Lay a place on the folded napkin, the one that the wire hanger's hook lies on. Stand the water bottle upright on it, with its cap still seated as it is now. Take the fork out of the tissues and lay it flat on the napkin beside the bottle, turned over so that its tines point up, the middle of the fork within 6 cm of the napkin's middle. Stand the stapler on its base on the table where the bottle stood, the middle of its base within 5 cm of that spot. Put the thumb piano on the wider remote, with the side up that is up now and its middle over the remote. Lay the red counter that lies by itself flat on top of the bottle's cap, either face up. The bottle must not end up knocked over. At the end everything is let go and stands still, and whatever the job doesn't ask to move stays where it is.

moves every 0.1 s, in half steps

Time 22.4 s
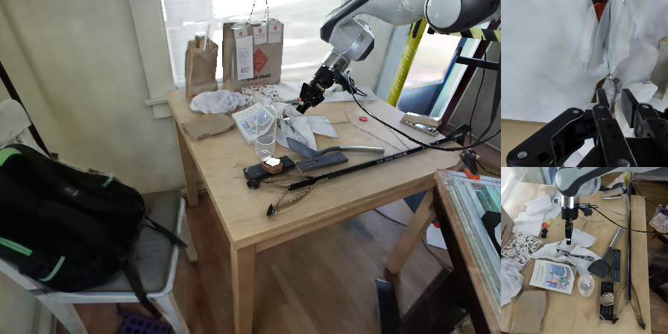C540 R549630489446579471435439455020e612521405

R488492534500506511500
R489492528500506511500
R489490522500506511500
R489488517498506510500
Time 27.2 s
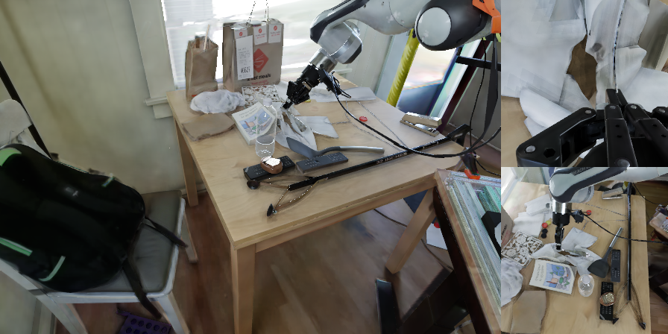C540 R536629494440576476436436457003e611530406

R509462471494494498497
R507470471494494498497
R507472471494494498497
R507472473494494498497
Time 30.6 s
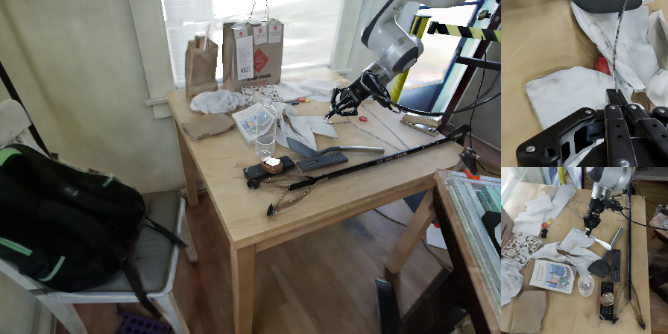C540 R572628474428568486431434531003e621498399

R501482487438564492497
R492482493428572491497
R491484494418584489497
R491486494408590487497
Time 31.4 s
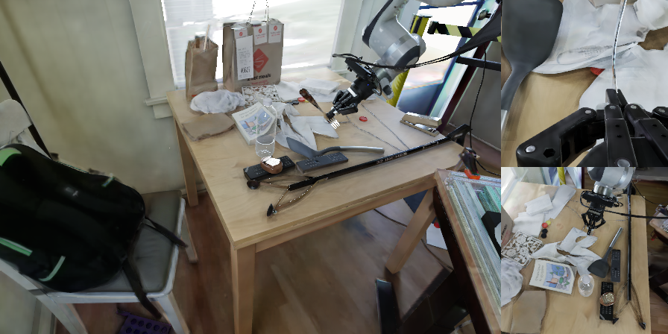C540 R573628474429569489487503599003e620497398

R493486491403594489497
R493488491408590489497
R490488492419578491497
R490488492429570493497
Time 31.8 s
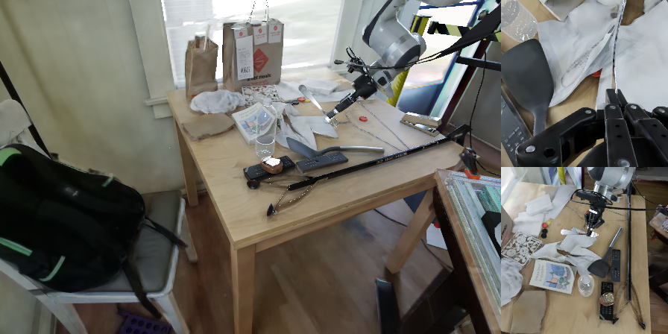C540 R573627474429570489529543585003e619496397

R490498492439558495497
R490508492448552496497
R492526493451548498497
R491542494451546498497
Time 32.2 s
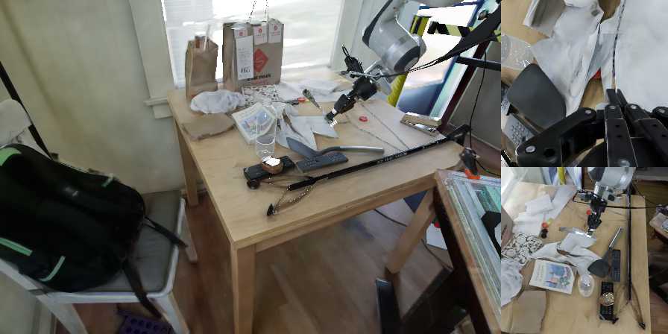C540 R573629473429570489550560563003e618497397

R491554496454544497497
R489558500456542497497
R486552507462536498497
R485544511466532499497
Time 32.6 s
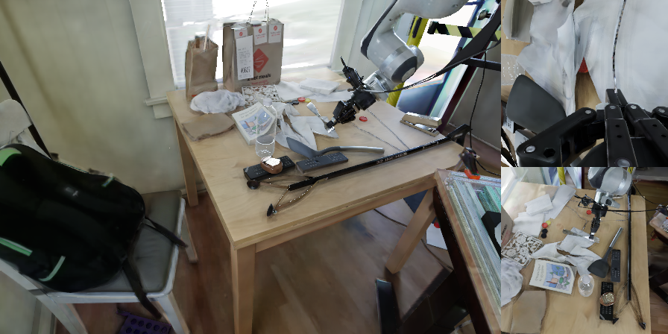C540 R574637471430570489561568540003e617502399

R484532513474526500497
R482522512480522503497
R482514512486516503497
R483508510490512504497
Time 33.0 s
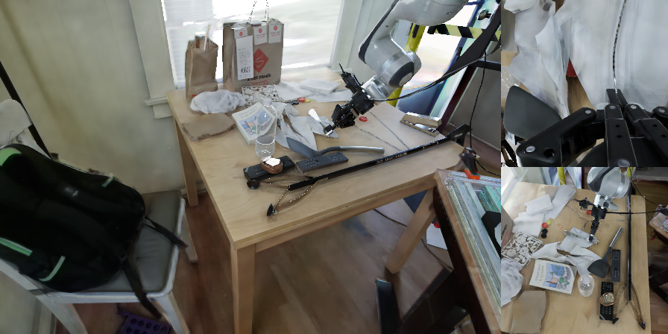C540 R574640471430570488565570530003e616505401

R483504510491510505497
R483502510494508504497
R484500509494508504497
R484500509494506504497
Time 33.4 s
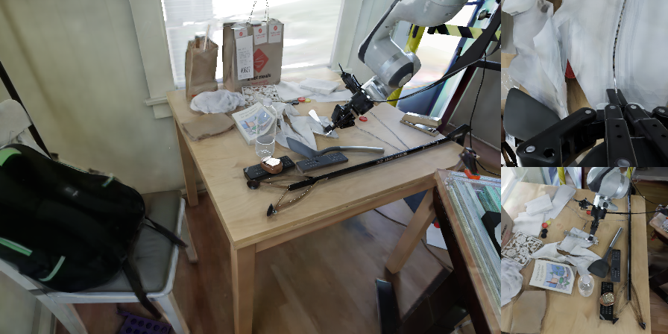C540 R574641472430570489565570529003e616505401

R486500509494506504514
R489500506496506505509
R494502504497504503508
R501502503
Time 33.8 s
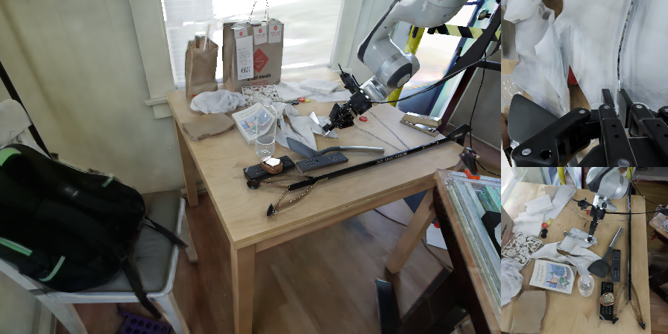C540 R573641472429569489565571526011e616506401

R507500503
R512498503
R518496503
R524496505
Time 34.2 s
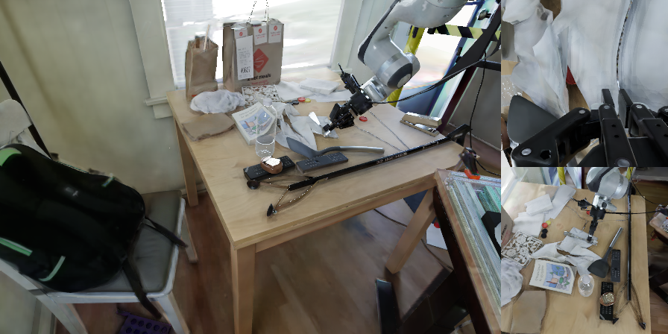C540 R573641473429569489565571526011e616506401

R526496504
R529494503
R529492503
R528490500
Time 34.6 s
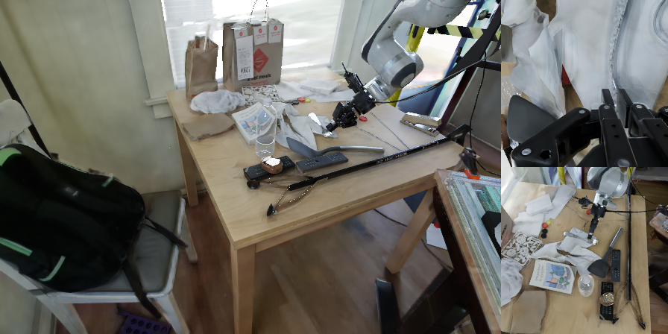C540 R576641474428569490565572525011e618506402

R524474499
R520460497
R517438496
R514420493
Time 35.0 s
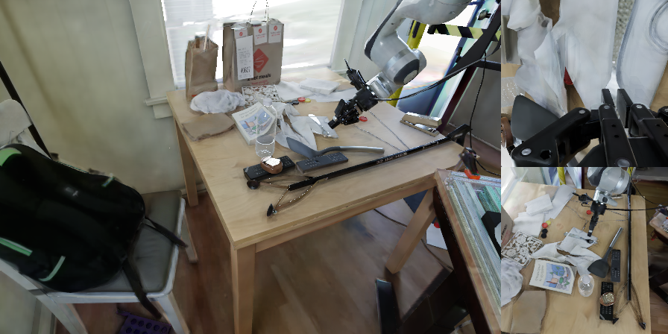C540 R577637476428568491565572525011e618505401

R514420486
R515426480
R515448474
R514468471
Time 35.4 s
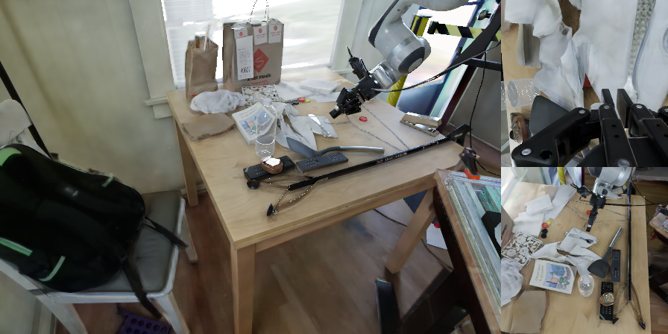C540 R577628478427568491564572526011e620500399

R515484469
R514490471
R512492477
R505490487
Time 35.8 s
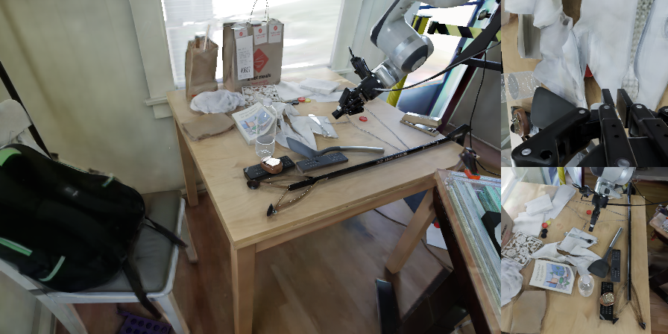C540 R579627474428569489565572526011e620497398

R502492494
R500496500
hold
R501504503
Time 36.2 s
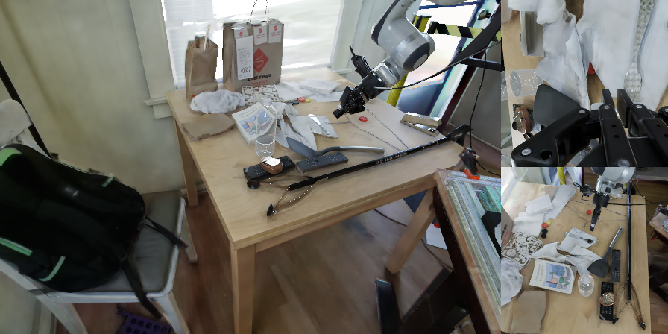C540 R579626473428569489565572526011e620496397

R501504503
R499504502
R499504504
R499504504
R499504504
R499504504
R499504504
R493502497504496501500
R486498492506494500500
R472492478515486500508
R461486467522478500508
R453480455530470499513
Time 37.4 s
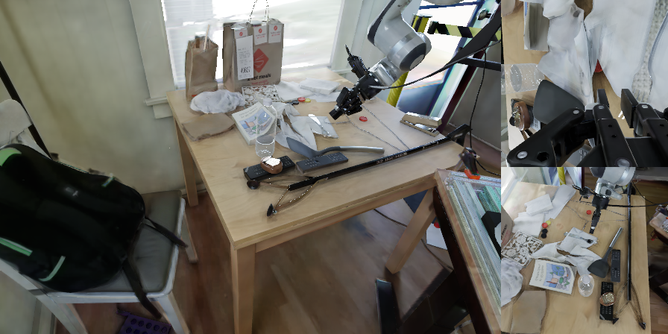C540 R575626471429569487563570533020e618495396

R449474449538464498507
R451470446542460497513
R453468445542460497508
R457468446541460499513
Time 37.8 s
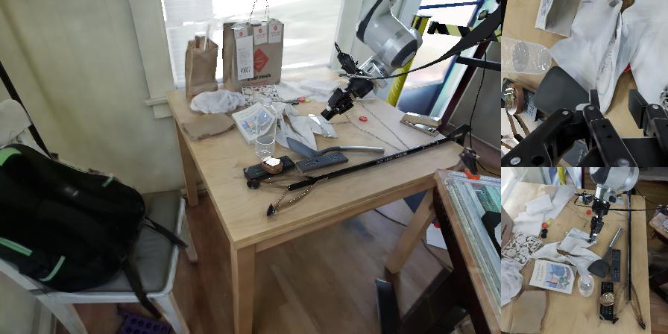C540 R566623465432573487555562556035e615491390

R463470448541460499507
R464472449541458499513
R466474450543458500508
R466474452544458498514
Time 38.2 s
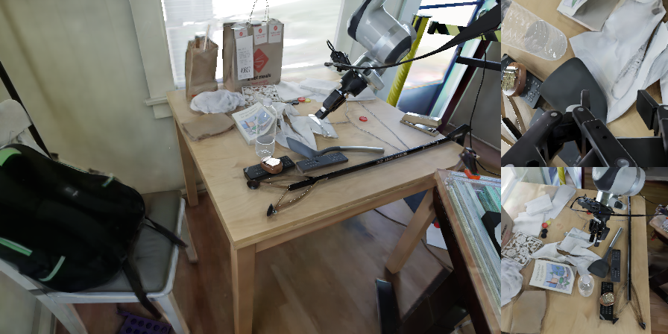C540 R559620459435575487541549577050e613486385

R466474452542458497508
R464472451542458497513
R464472451541458499507
R463472448541458499513
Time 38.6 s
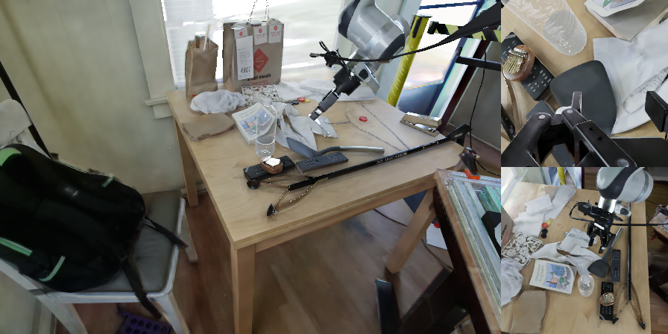C540 R552617453439578489524532592065e611482379

R463472448541460499508
R458472449541460499514
R459474451539462499507
R468478461530470499505
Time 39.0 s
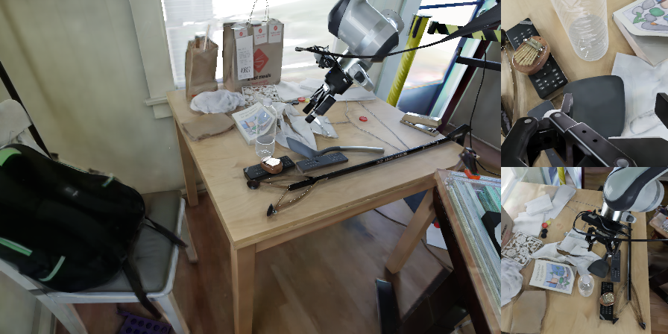C540 R545614446441581491506515599080e610479374

R473482472526476500507
R475488481522482500508
R477490488519484501506
R478492489516486502500
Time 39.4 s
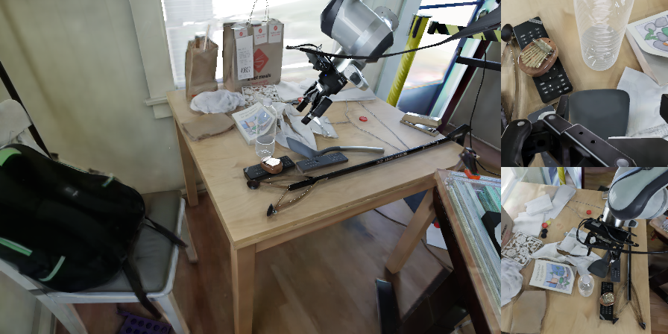C540 R540613443443582493496506600087e609478372

R481492493514488502500
R482492497512492503500
R480492501510496502500
R480492503507498503500
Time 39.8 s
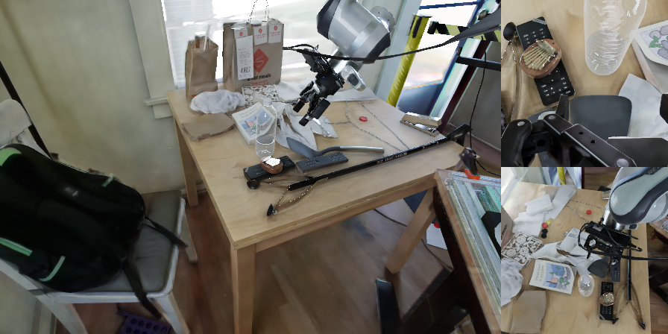C540 R538613442443582493492503600087e608478371

R477492504507498503500
R481494505506498502500
R487496506506500502500
R491498507
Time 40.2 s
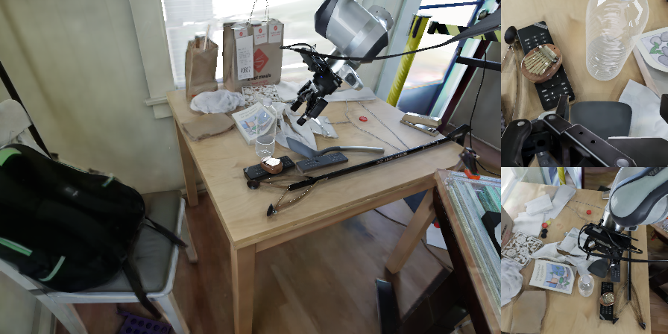C540 R536612441443582493491502600087e608478370

R493498506
R493498506
R493498506
R493498506
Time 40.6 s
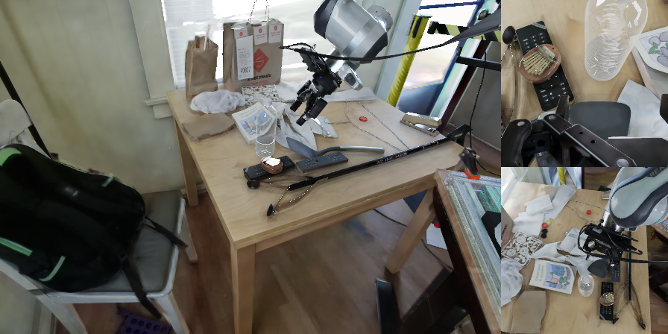C540 R536612442443582494492501600087e608478370

R496498505
R499500504
hold
hold
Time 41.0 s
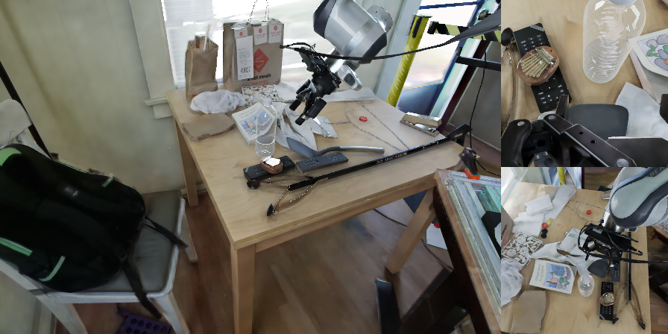C540 R535612442442582495492500600087e608478370

hold
R488502502
R478502502
R451502500
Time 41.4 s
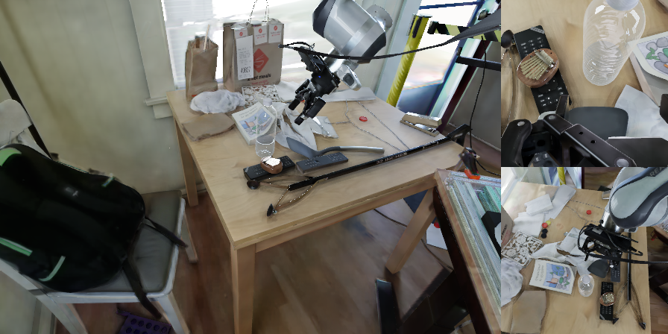C540 R534612442442581495491499600087e608478370

R434504499
R434508499
R438510499
R446512500498504495500
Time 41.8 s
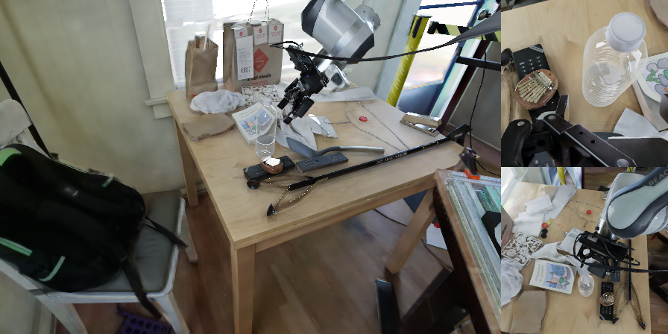C540 R525611441441580495490499600087e605480371

R454512501498504495500
R467510502498504495500
R474510500498502495500
R478510500498502495500
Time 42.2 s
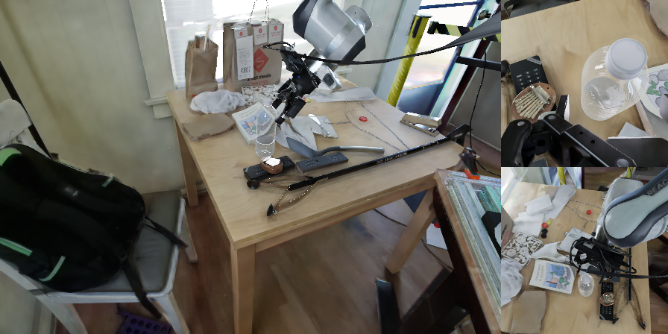C540 R520611441440580495490499600087e603482371

R478508500498502495500
R481508499498502495500
R481508499498502495500
R482510497499504493500
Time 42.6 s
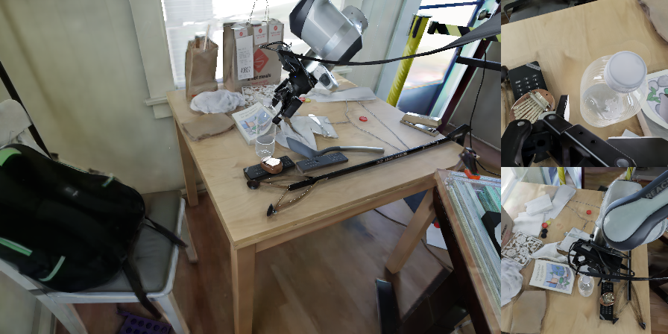C540 R517611441440580495490499600087e602483371

R484510498497504492500
R486510497497502492500
R490510498499502493500
R494510500498502495500
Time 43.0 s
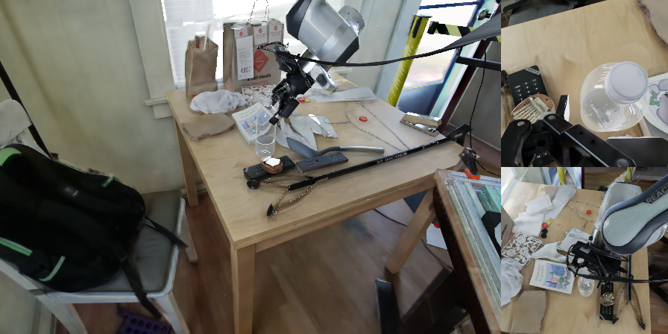C540 R516611441440580496491499600087e601483371

R496508499498502495500
R498508499498502495500
R498508499498502495460
R498508499498502495460
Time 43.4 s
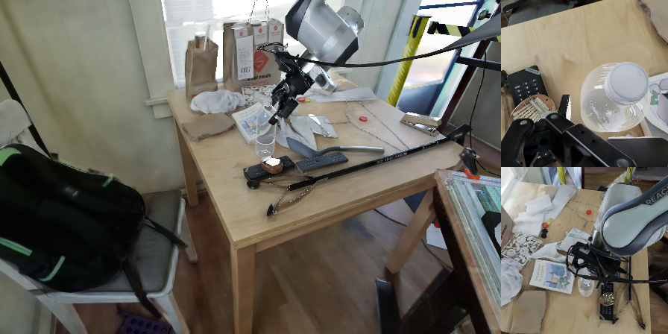C540 R515612441441581495491499600079e601483371

R498506499500500496460
R500504500500500496460
R503500503501500498460
R504500501500500500460
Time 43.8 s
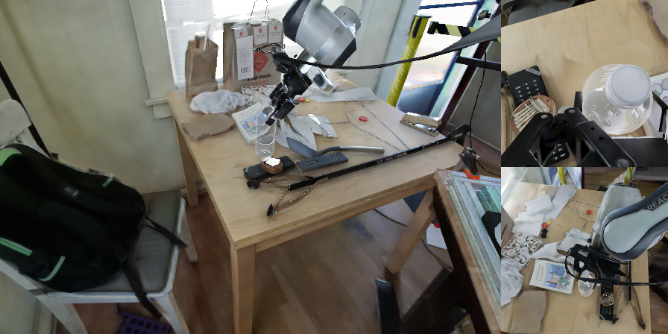C540 R515612441442582495492500600061e600484370

R504502501500500500460
R504502501500500500460
R504502501
hold
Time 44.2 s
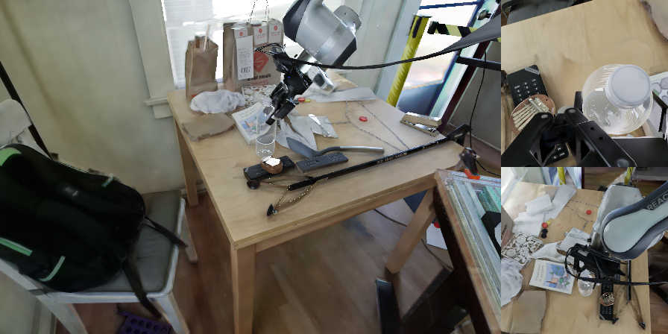C540 R515612441442582495492500600061e600484370

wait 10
R498490499
R498480499
R493448501
R486416503500502500490
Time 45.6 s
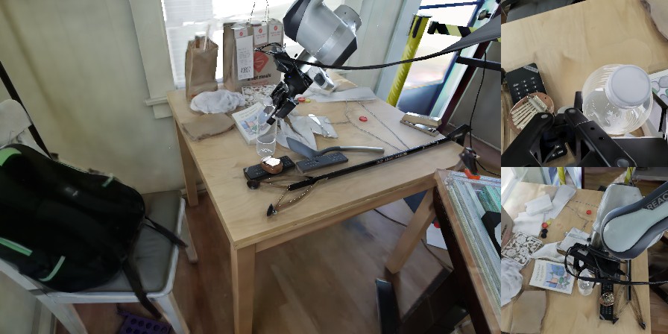C540 R515611442443582496492499600061e600483370

R481372510499506502490
R480336513499510504490
R501350529499512504490
R526378543496514505490
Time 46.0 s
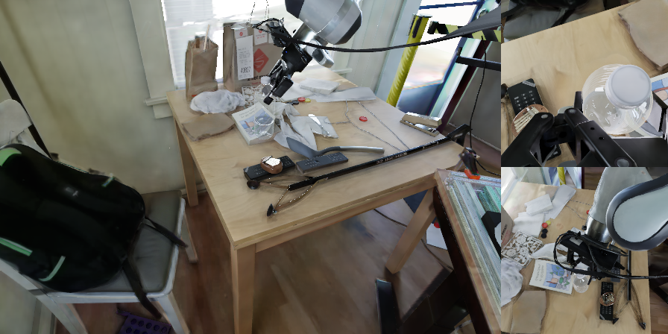C540 R513595447443582499496498600061e603478366

R546414551497514503490
R561450557496512500490
R564468560496512500490
R563476562495512502490
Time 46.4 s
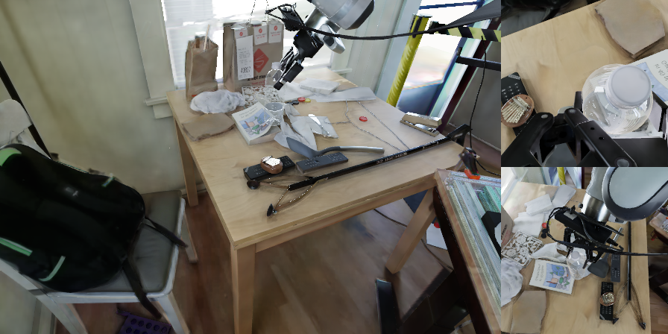C540 R522590456443582502502498600061e607476367

R543476543497510503490
R540476546497508503490
R539478552499508504490
R547480564499510504490
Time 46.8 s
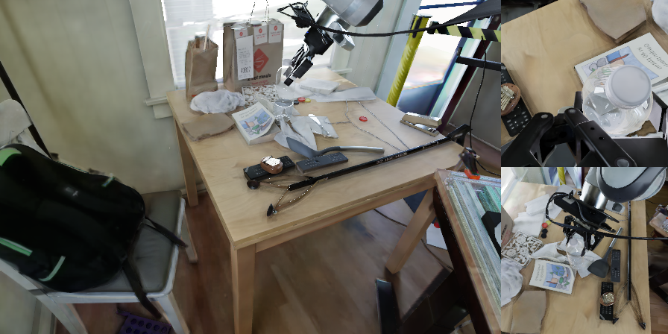C540 R531590464444582505508499600061e609476369

R535480553499506504490
R535480557499506504490
R537480562500506504490
R544482572500508504490
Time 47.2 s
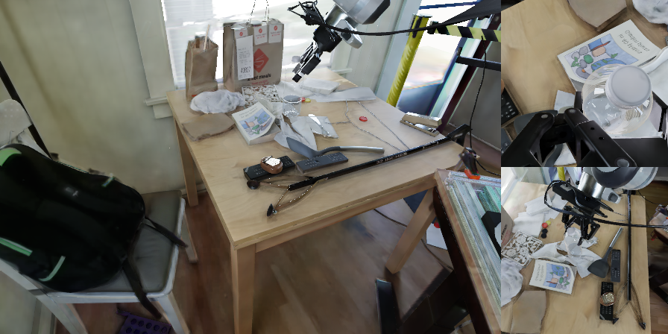C540 R539590472444583507513500599061e610478372

R533482556500506504490
R534482559500506504490
R537484564500506504490
R542484573500506504490
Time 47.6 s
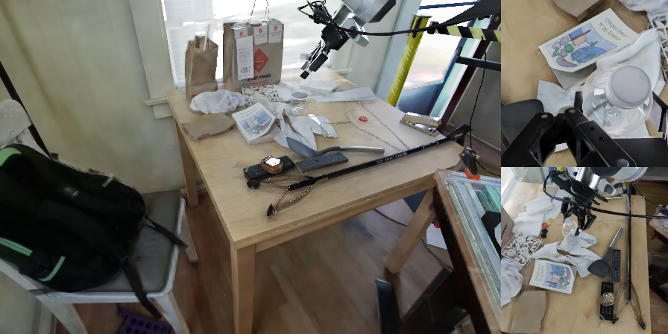C540 R546591480445583510517500598061e611479376

R530482559
R527502556500504504490
R524522553
R516526545502502505490
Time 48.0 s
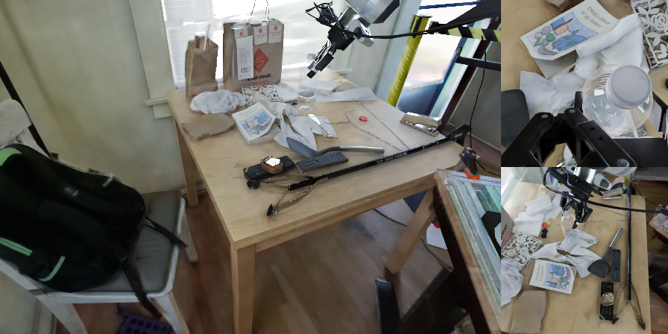C540 R553595487446583511520500598061e611483380

R507538535502502505490
R496540526503500508490
R488524519503500508490
R484520517503500508490
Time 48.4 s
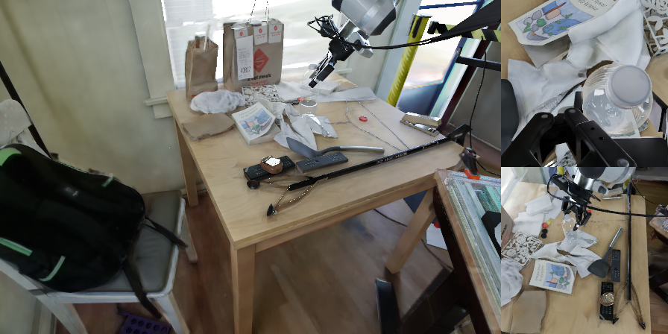C540 R556604489447584510521501598061e609487384

R482516519505500509490
R484504519505500509490
R484504519505502509490
R485502520505502509490
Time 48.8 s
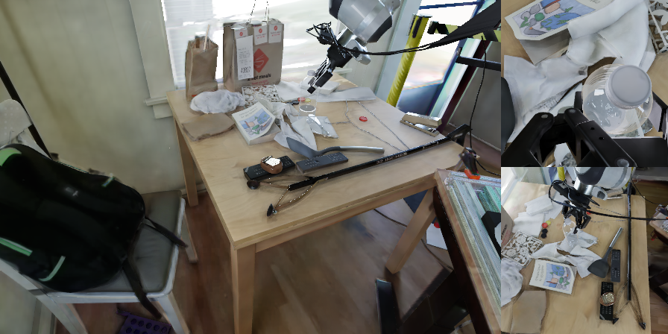C540 R555609489446584510520502598061e608490386

R485496520505502509490
R486494518505502509490
R486494518506502507490
R486490518506502507490
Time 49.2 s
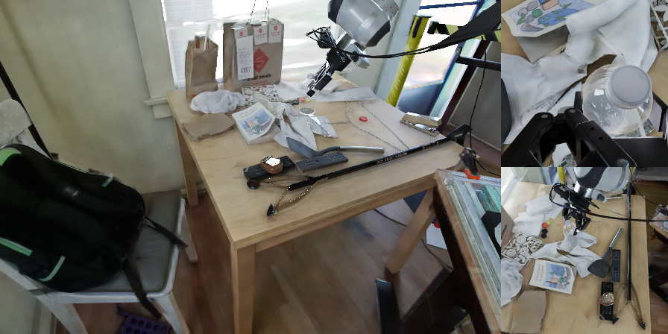C540 R555611489446584510521502598061e608491387

R484490517506500507490
R484488517505500509490
R487492516505502509490
R487494516505502509490
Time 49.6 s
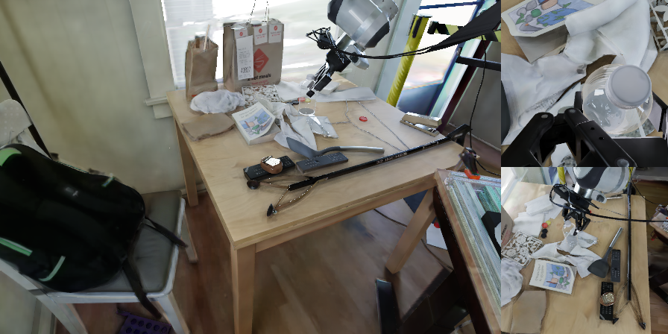C540 R555612489446583510521501598061e608492387

R487496516504502506490
R488496514504500506490
R486496514504500506490
R486496514504500506490
R488496514504500506490
R488496514504500506490
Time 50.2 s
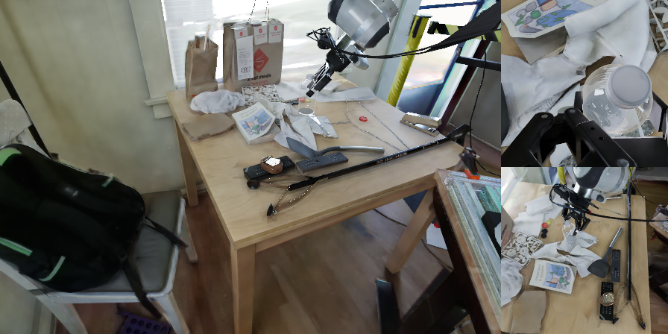C540 R555612490445583510520501598061e608492387

R488496513504502506490
R492496510
R495496507
R497496503
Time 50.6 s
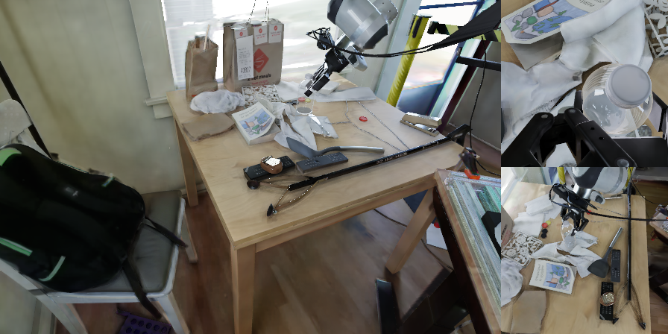C540 R553612491443581512521500598061e609493388

R500496500
R501496498
R501496498
R501496498
R501496498
R501496498
R501496498
R501496498
R501496498
R501496498500500500526
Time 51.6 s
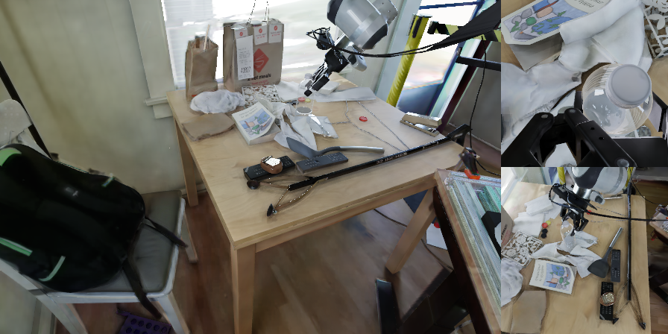C540 R553612491443581512521500598061e609493389

R501496498500500500526
R501496498500500500526
R501496498500500500520
R501498496500500500510
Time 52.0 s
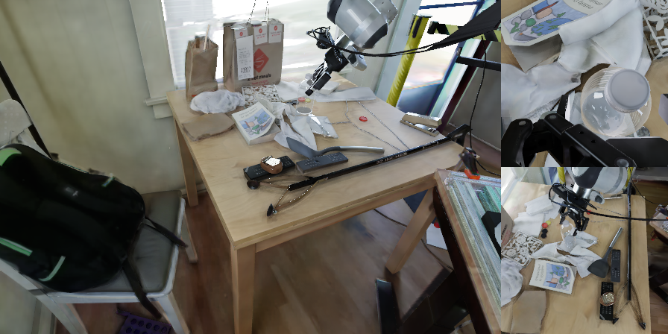C540 R553611492443581513521500598087e609493388

R503500497
R504502495
R504502495
R504502495
R504502495
R504502495
R503500497
